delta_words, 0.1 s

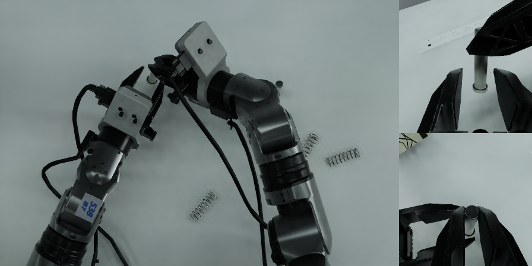R -59 851 274, -80 40 44, 57 31 76, 12. L -73 875 261, 40 25 88, 88 17 -44, 30. Camera 969, 0 98 20, 100 0 0

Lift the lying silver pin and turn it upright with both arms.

R right 1 up 3 away 1 tipaway 0 close 12 L left 6 up 4 near 16 tipright 1 open 1
